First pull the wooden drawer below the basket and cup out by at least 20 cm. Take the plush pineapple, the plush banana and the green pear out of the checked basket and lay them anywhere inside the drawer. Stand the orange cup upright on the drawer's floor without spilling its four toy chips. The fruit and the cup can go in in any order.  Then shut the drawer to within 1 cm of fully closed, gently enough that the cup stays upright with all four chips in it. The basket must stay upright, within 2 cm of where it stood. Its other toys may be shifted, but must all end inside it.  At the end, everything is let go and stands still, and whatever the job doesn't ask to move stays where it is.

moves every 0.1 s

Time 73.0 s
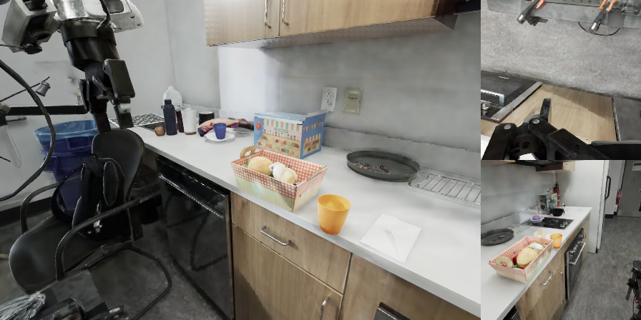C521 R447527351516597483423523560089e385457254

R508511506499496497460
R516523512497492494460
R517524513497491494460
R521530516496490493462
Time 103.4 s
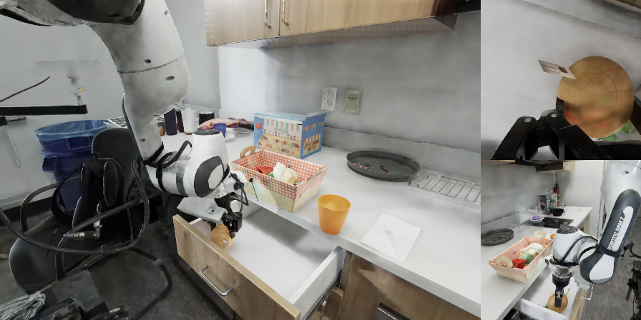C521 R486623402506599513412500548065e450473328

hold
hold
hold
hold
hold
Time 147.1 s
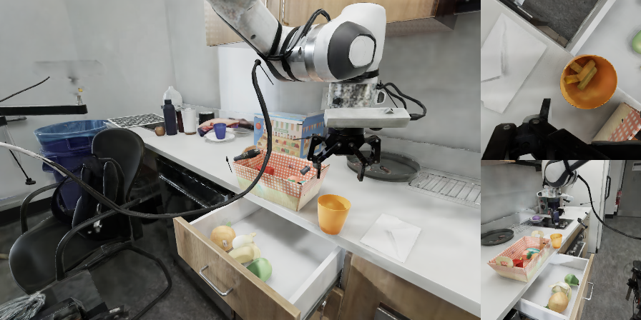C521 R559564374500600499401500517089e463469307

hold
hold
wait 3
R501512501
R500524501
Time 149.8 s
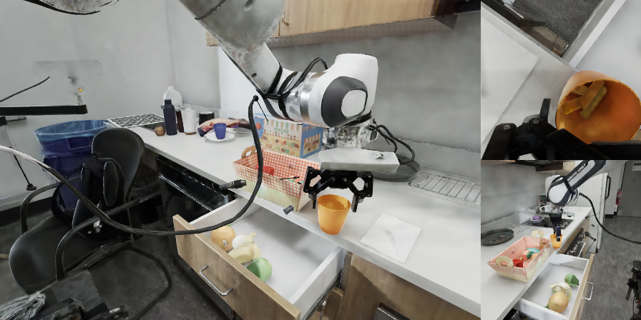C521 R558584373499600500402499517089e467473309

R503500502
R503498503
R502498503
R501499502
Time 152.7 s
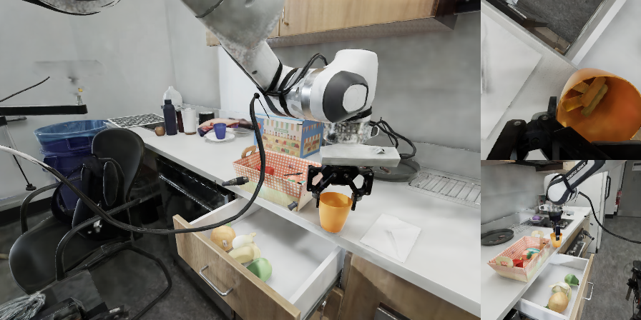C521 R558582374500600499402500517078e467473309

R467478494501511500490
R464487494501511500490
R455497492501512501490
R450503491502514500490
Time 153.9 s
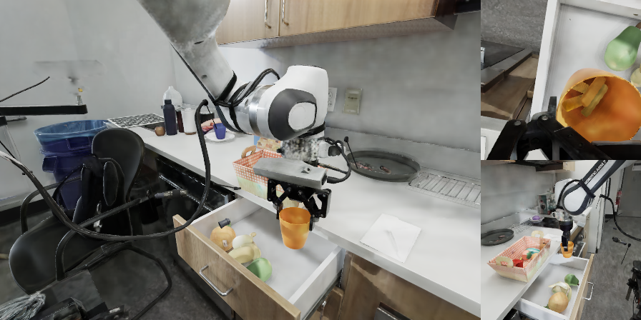C521 R533590367499600497418501558078e454462306

R496551503503507499490
R499551504503504499490
R500553504503503499490
R501551504502502499490
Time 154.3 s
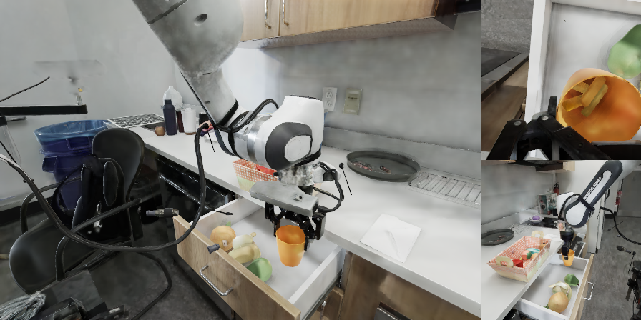C521 R532604367498600498421500561078e459466309

R502546504
R503538504
R504531504
R506526505501500497490
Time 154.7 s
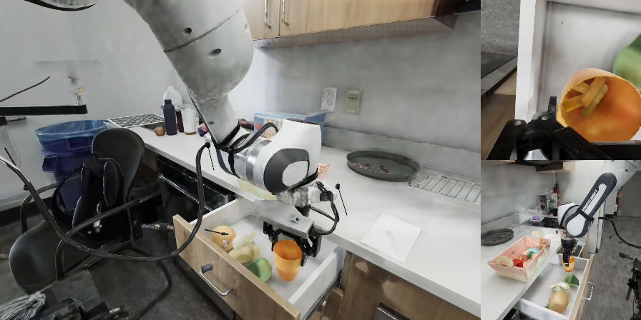C521 R531614366497600499421499562078e464471312

R506522505501500497490
R506520505501500497490
R506518505
R506514504
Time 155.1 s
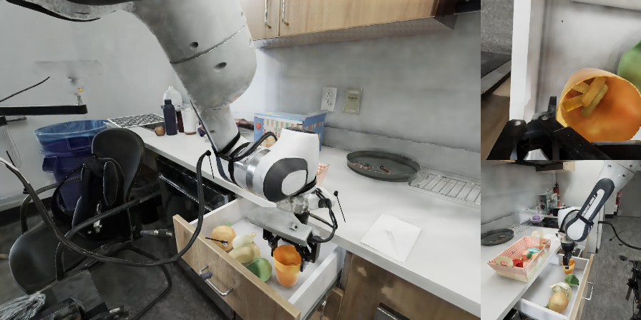C521 R531618367498600498421499562078e465473313

R506514504
R506514504
R506515504
R506514504
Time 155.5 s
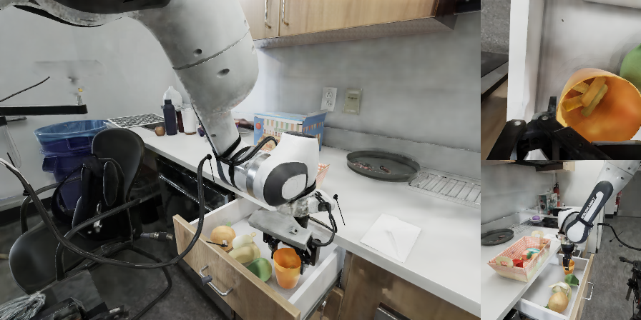C521 R531621367498600498421499562078e466475314

R506511504
R506509503
R505507503
R505506503
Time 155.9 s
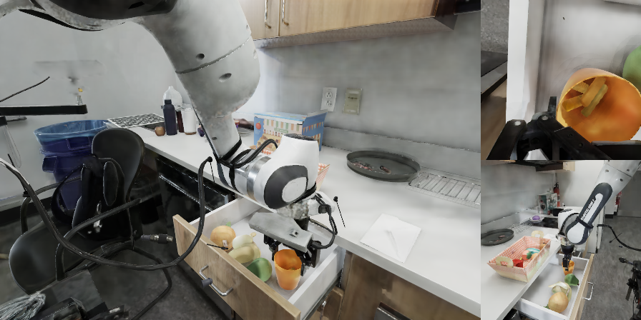C521 R532622367499600499421500562078e467476314

R504506503
R502504502
R501502501
hold
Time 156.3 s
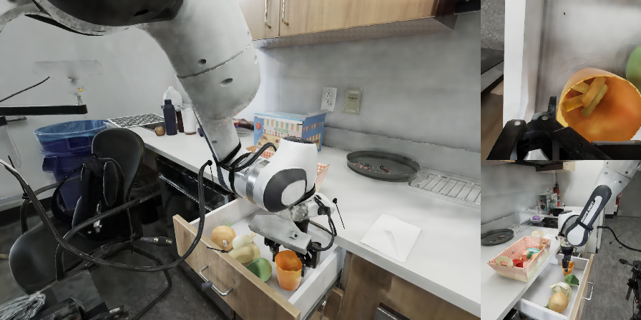C521 R532623368500600499421500562078e467477315

hold
hold
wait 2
R500499500500500500514
R499499500500500500512
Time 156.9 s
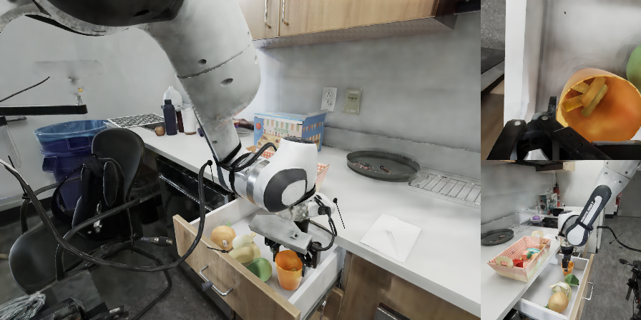C521 R532623368500600499421501562080e467476315

R500483500500500500512
R499467500500500500506
R496449498
R490437495
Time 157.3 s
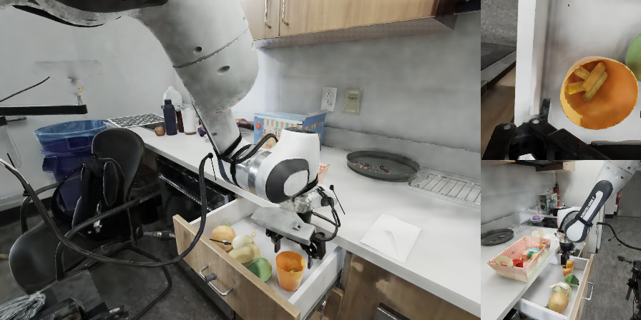C521 R535616369502600500421502562089e464473313

R473436486500501502500
R456440479500502503500
R442458472501502503500
R436474469501503503500
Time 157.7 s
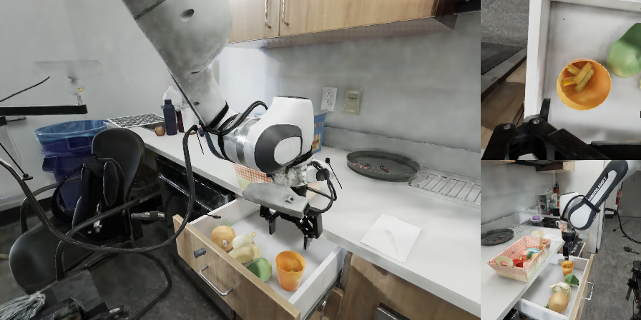C521 R528601366503600500422503562089e455463308

R435486467501503503500
R449492474502503502500
R452494476502503501500
R452495477503503501500
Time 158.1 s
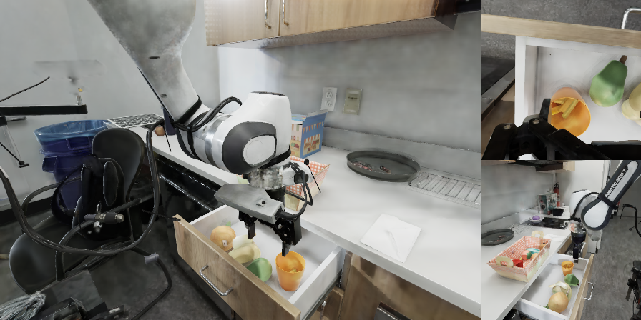C521 R515599359502600499423502564089e446457303

R448495476503503500500
R456495479503503500500
R455496478502503500500
R454497477502503500500
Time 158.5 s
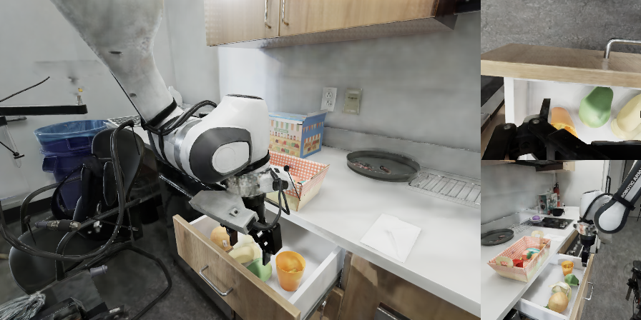C521 R504599353502600500424501565089e439453299

R450500476502503500500
R458499480502503500500
R461508482503503499500
R464517483503503499500
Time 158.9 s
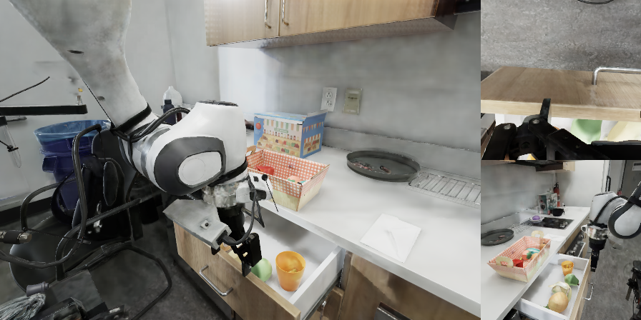C521 R494602348503600502426501567089e434451296

R463527483503504499500
R470523486502503500500
R479530491501503500500
R487537495
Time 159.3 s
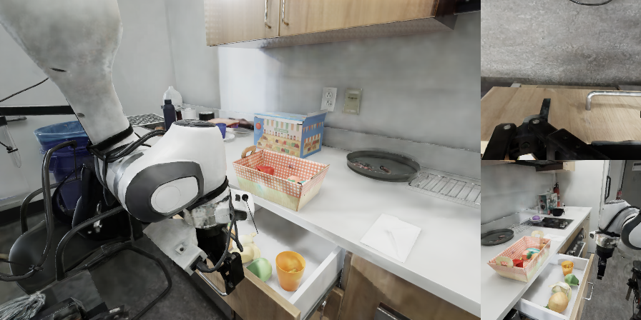C521 R487609344504600503428501569089e436452298

R491544496501503500500
R493540496
R495538496
R498533498500501500500
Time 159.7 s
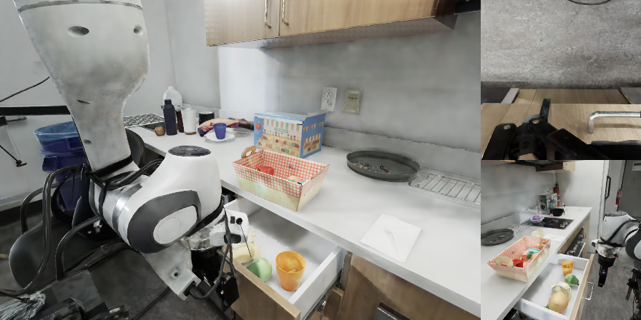C521 R485619343504600504429500571089e445457305

R500529500
R501526501500501500500
R501522501
R502518500
